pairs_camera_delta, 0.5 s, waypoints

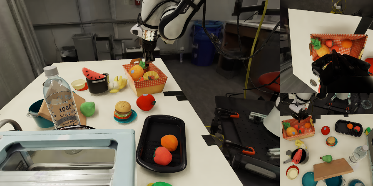R 39 -156 871, -4 64 77, 33 74 -59, 0. Camera 439, -2 -87 -50

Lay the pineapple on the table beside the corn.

position x=-39 y=-15 z=+28 rotation rx=-1.6 ry=-18.1 rz=-14.0 grip=+63
